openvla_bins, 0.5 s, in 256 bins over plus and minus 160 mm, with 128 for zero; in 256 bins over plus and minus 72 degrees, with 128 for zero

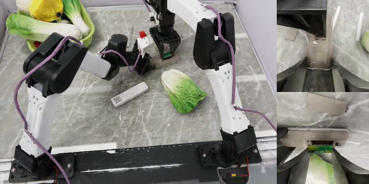R 116 -165 860, 0 50 86, 94 -30 17, 43. L 54 -128 863, 88 -17 44, 39 80 -45, 49. Camera 715, 0 -49 -87

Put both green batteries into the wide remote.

128 128 127 128 128 127 108 128 128 128 128 128 128 101
